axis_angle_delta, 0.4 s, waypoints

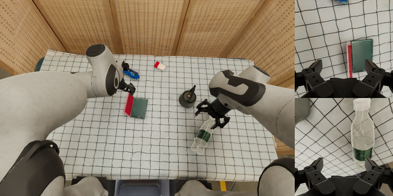R 339 -294 114, -34 34 -88, -66 -75 -4, 85. L 474 110 118, -3 -17 -99, -20 -96 17, 85. Camera 140 -12 874, 38 0 -93, 3 -100 1

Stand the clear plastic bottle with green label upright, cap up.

right position: -1.2 -3.0 -0.4; rotation: -0.34 -0.08 0.94 7.3
left position: 0.0 0.0 0.0; rotation: -0.48 -0.11 -0.87 0.1; gripper: 8.5
